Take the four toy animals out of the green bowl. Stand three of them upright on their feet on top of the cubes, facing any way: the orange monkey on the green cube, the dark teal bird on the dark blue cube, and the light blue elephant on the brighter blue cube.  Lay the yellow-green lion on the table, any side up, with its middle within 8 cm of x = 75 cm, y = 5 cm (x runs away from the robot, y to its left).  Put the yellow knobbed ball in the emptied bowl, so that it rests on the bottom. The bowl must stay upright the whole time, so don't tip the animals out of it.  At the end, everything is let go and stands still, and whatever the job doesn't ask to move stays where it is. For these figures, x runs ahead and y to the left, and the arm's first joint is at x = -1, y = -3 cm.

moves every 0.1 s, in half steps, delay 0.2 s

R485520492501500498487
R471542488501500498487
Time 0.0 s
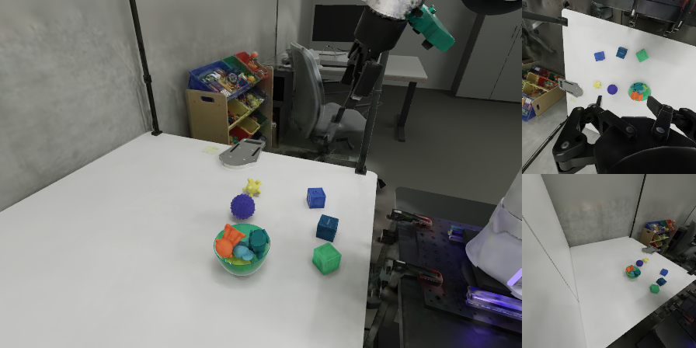C532 R544546395482594530487528405088e667466336

R453564480501500498489
R442578478503500497500
R438584477
R451560486
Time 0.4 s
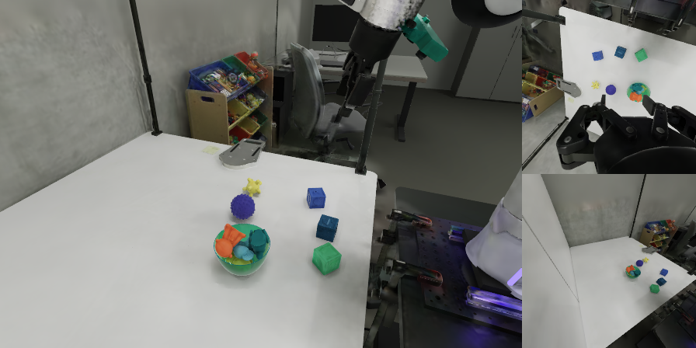C532 R541552393482594530487528405075e664465337

R451560489
R448558492504502498500
R440564490507502498500
R449550495507502498500
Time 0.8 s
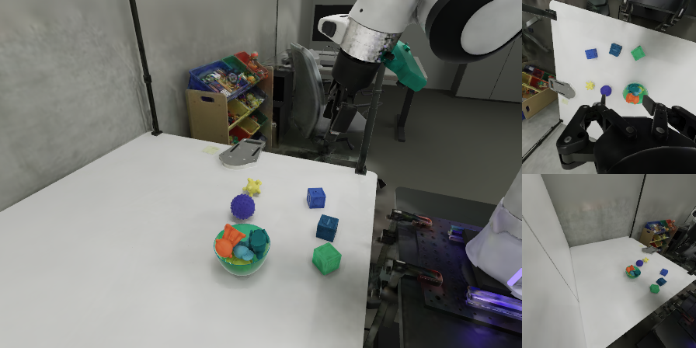C532 R534564389484594529488528405075e652460340

R444554494
R439558494
R431566490504502498500
R442552494
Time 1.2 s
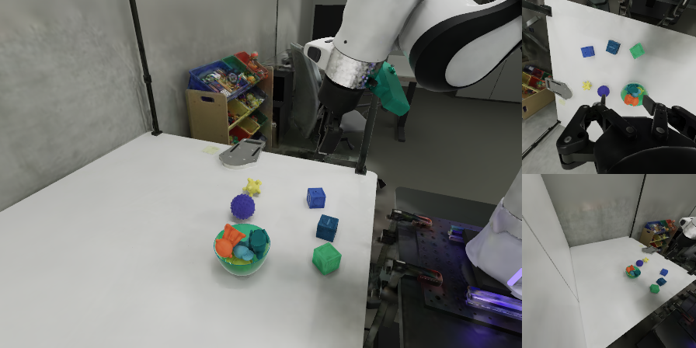C532 R529573386485594532488530405075e641458343

R439556491
R434560490503502500500
R428568488503500500500
R440554490
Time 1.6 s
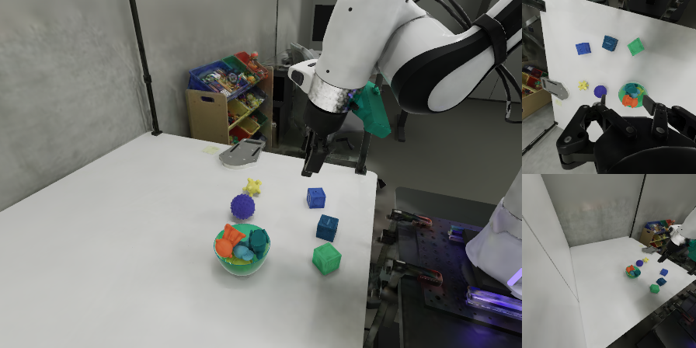C532 R523581384487594533489532406075e629457347

R437558487500500500500
R434562487501502498500
R427570483
R438556488
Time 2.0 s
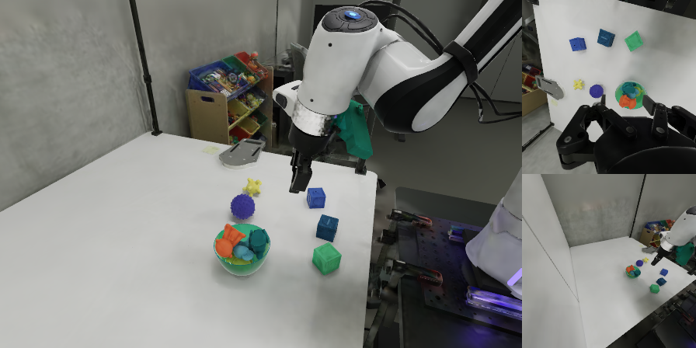C532 R517589382488593534490533406075e618458352

R438560488
R434564487503502500500
R429572483
R442558484
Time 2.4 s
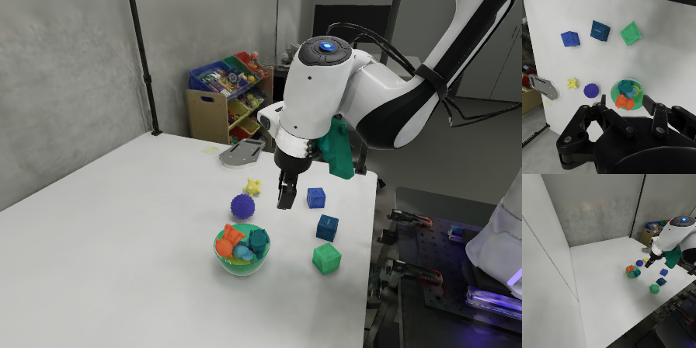C532 R511598379489593534489533406075e606462358

R447564493503502497500
R452564506505502497500
R456562514505502497500
R460560515507502498500
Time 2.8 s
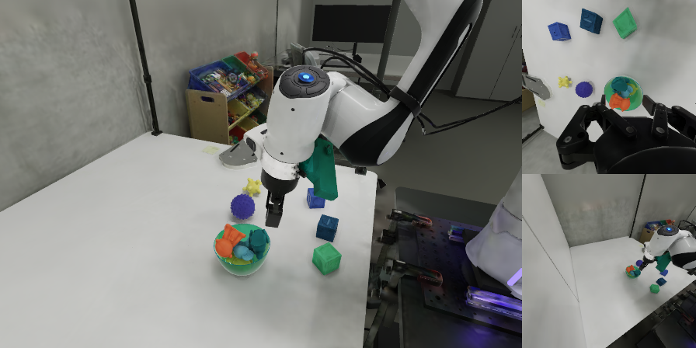C532 R504609376490594533490532406075e594467363

R466546515507502498500
R471536515507500498500
R475528516506500500500
R478522518507500501500
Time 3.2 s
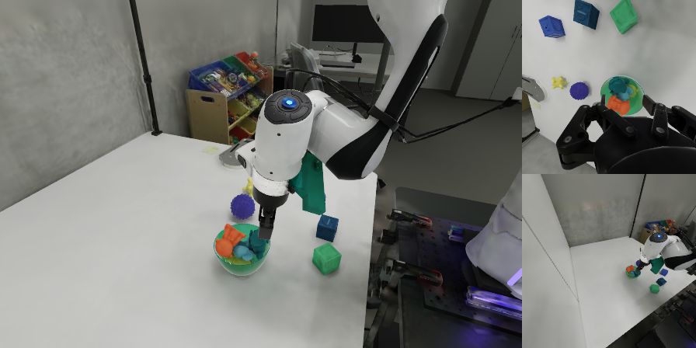C532 R502617377492594534490533406075e587472366

R481518518507502501500
R483516517507502501500
R481516515507502501500
R483516517507500501500
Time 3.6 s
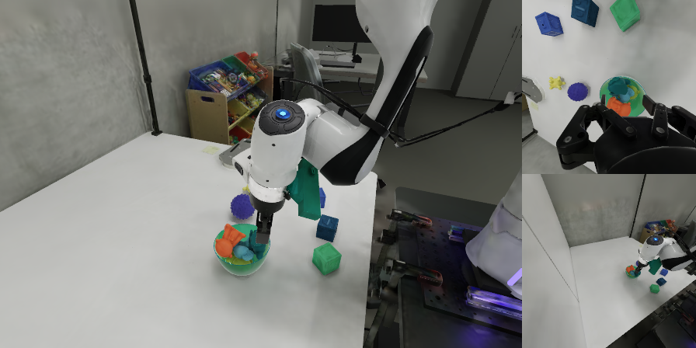C532 R501621378493594534491533406075e584475367

R484514515507500501500
R485508514
R485502511
R484498510
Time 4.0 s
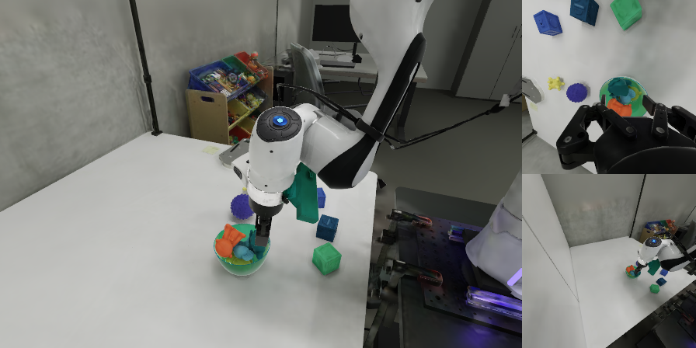C532 R500623379493594535491534406075e582476368

R485496511
R488498508
R493500505
hold
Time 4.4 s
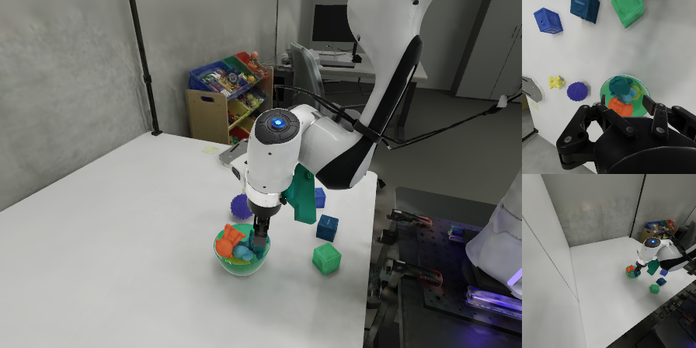C532 R499623380492593536491536407075e581477367

hold
hold
hold
hold
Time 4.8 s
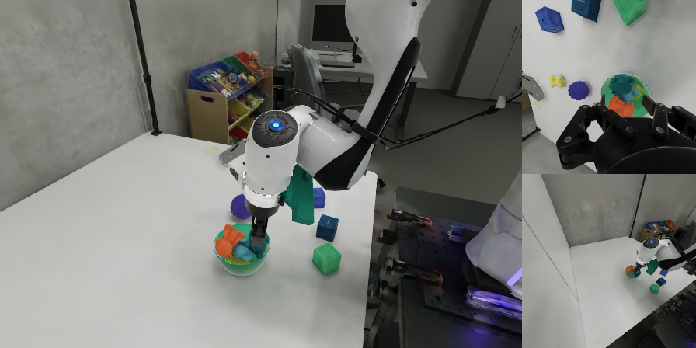C532 R498623380492593537490536407075e580478367

hold
R502524510
R503548518
R500566524
R494572522
R488562514495500503500
R485552508495500503500
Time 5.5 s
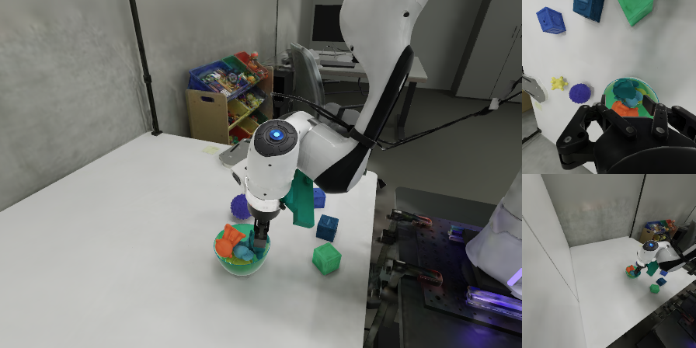C532 R500629384494592539491539408075e578480368

R483542504495498503500
R484534500495498503500
R486526498495498503500
R489522498495498503500
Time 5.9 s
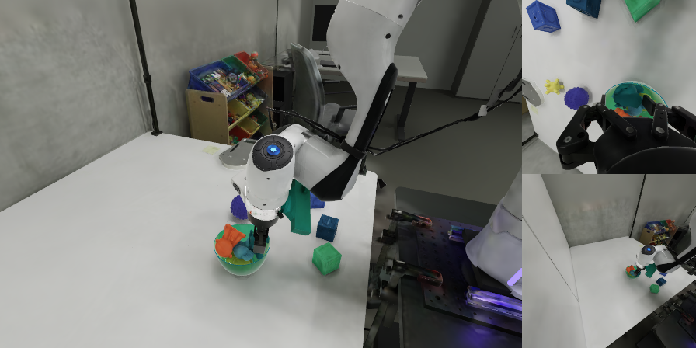C532 R499637387494592539491538408075e573486371

R489520498493500505500
R491520498493500505500
R493516496495500503500
R493516496495498503500
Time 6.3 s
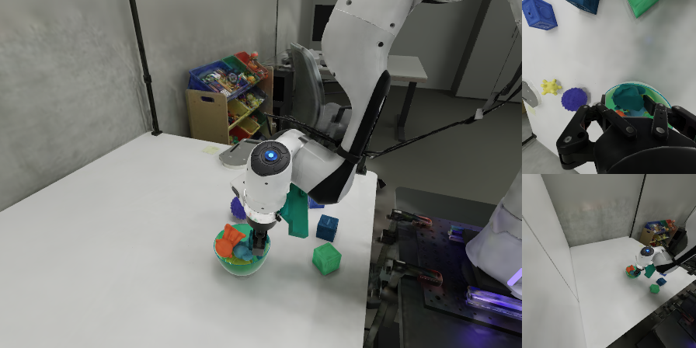C532 R498639388494592539490538408075e572488371

R491516495496498505500
R491512495496498505500
R492508493495498503500
R492506491495498503500
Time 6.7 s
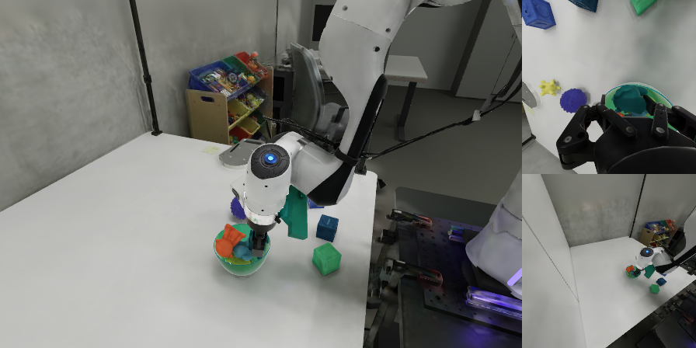C532 R498641389494592539491539408075e571489372

R492504491495498503500
R494502489495498503500
R495502490495500503500
R495502493
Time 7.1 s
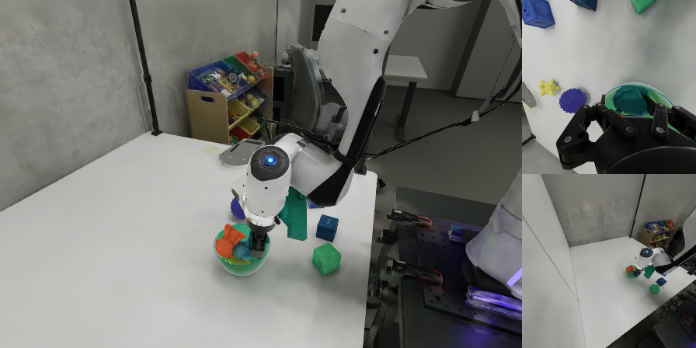C532 R498642389494592539491538408075e570490372

R498502496
hold
hold
hold
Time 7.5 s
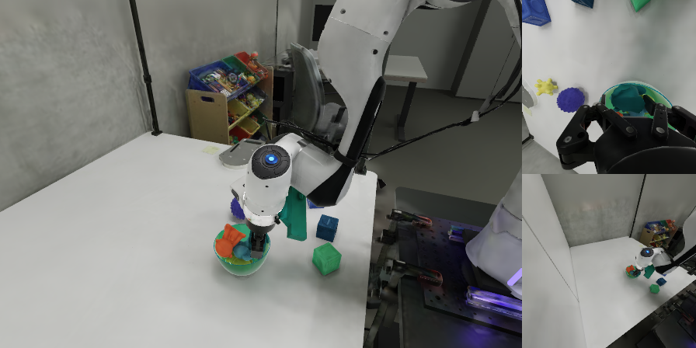C532 R497642388493592537490537407075e570490372

hold
R501500498500500500460
R501500498500500500460
R501500498500500500460
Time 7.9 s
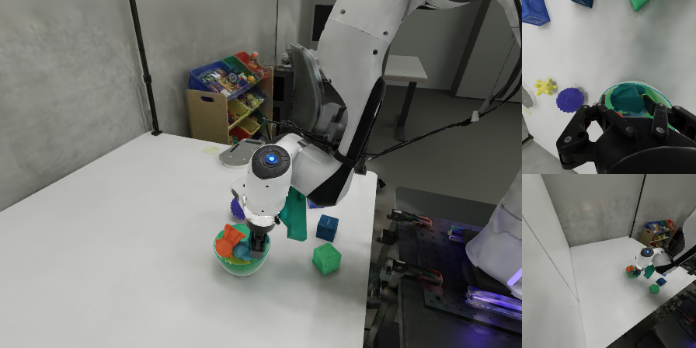C532 R497642388492593537490536407072e570490372

R502500501500500500460
R502500501500500500460
R503500500500500500460
R507474498500500500460
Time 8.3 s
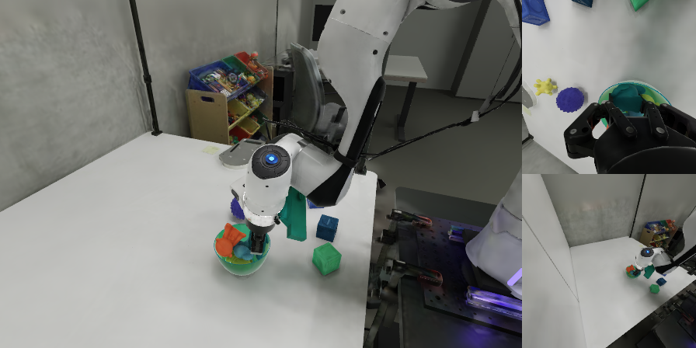C532 R497642387492593537490536407048e570490372

R511448499500500500460
R513416501
R516390503500498497490
R527390529505490488490
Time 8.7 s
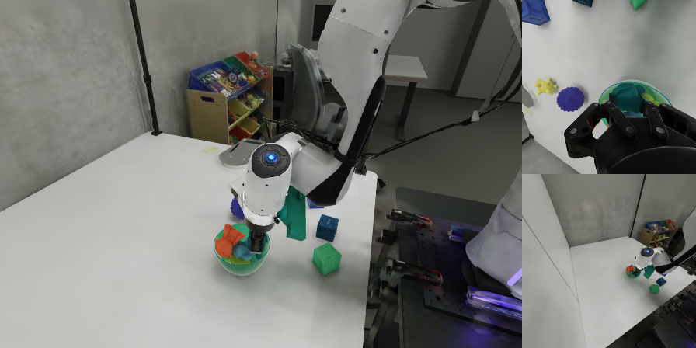C532 R496641388492593537490536407048e571489371

R542402555509482478490
R549428562511482475490
R553446570511478472490
R554458574512476468490
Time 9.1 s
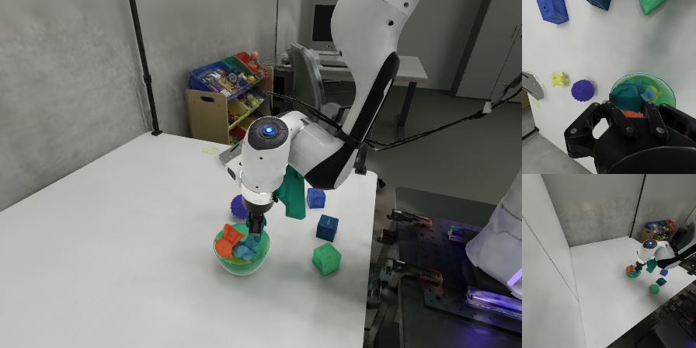C532 R497627394493592539496539408048e577482371

R548464569511476470490
R547462574512476468490
R543460581512476468490
R537462576512476471490
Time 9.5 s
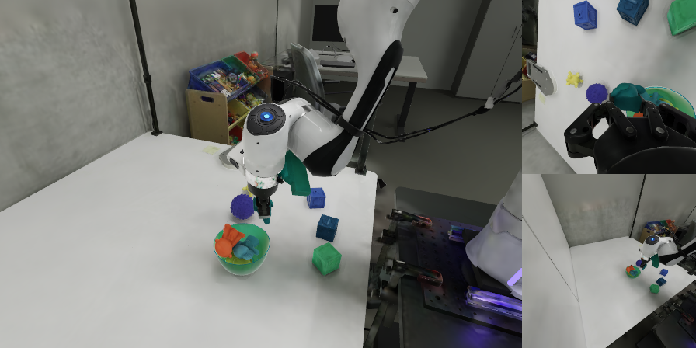C532 R502624405500590544512544411048e580479373

R534466583514476469490
R534472589515474468490
R529476585514476469490
R528486589515474471490
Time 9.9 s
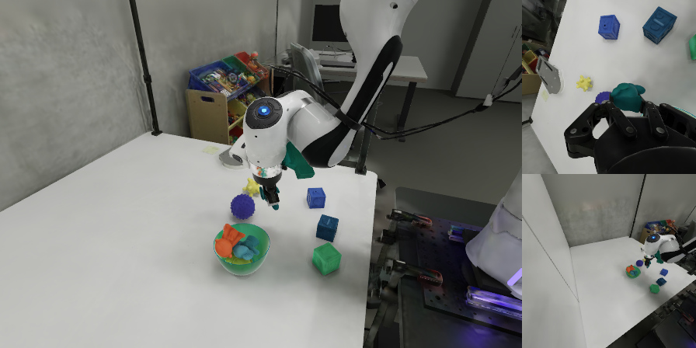C532 R507621416507587550527546416048e582479374

R527496593516472469490
R525504589515474471490
R524516591514474469490
R522524594514474469490
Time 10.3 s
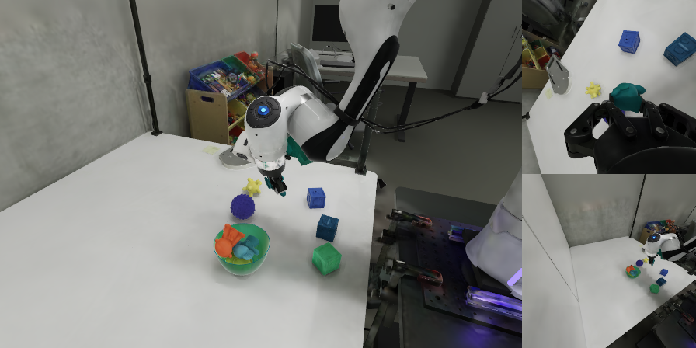C532 R511620428512582557543547423048e581480376

R519526594514474469490
R519534594514474469490
R519540594515474471490
R519544594515476471490
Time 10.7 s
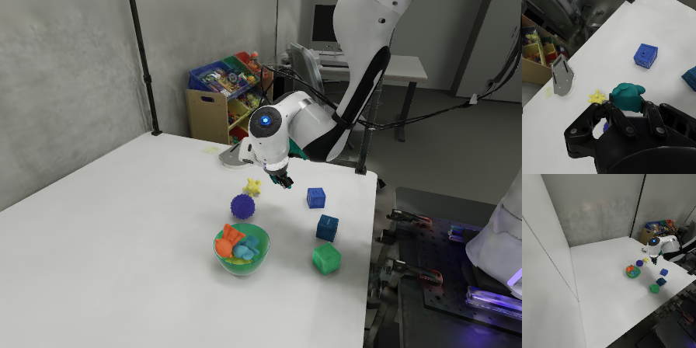C532 R515623439514577562556545431048e579483379

R512534572511482478490
R510534570511482478490
R509536575511480475490
R514540584513478474490
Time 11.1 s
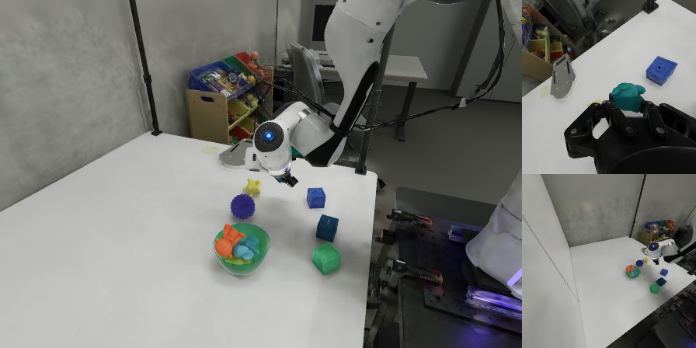C532 R519631451516571568568541440048e575490383

R510532570511482478490
R508544566511482478490
R507552562511482478490
R507556562511482478490
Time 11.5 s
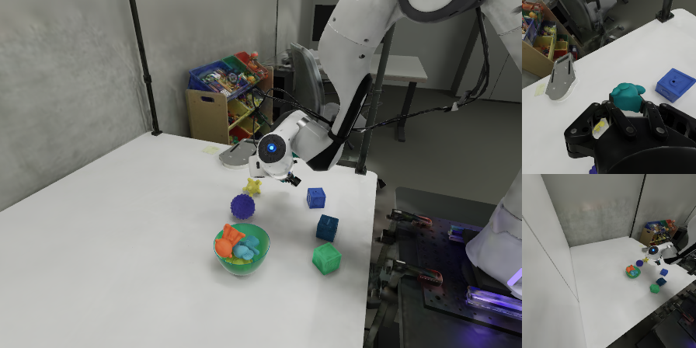C532 R521636460517567572577537448047e572496386

R505550555510484482490
R500548543509486484490
R495542530508490488490
R491536522506492490490
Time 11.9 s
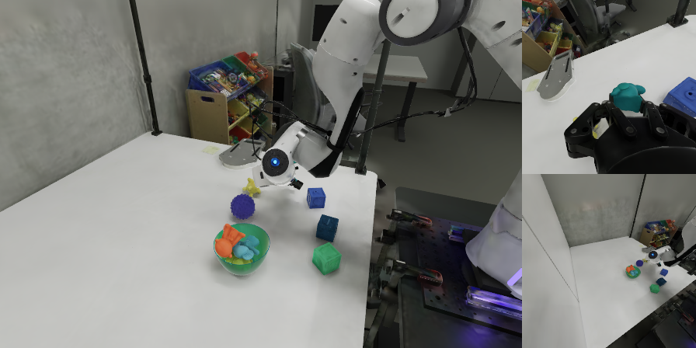C532 R524645467517562576584532455047e568504388

R491530519505492491490
R493522517507492492490
R493514517507494492490
R495512514505496494490
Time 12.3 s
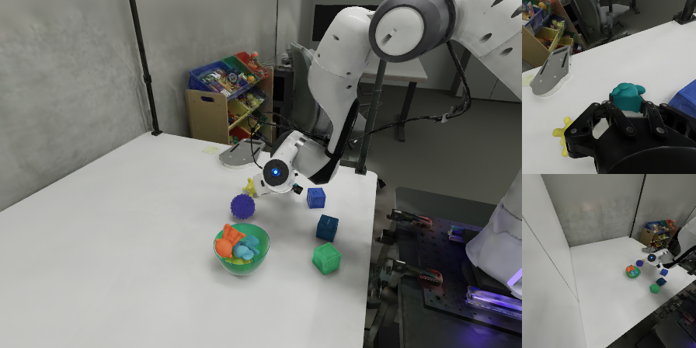C532 R524651469516561577586530458047e566510389

R494512513504496495490
R495510512504498495490
R495510512505498497490
R496510510505498497490
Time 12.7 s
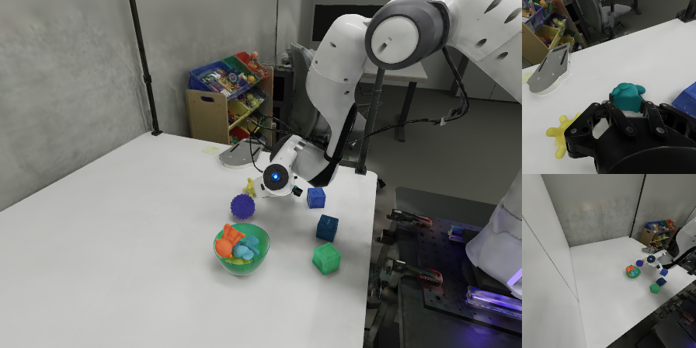C532 R524653469516561578586529459047e565512390

R496506510505498497490
R496500510
R496496510
R496496510
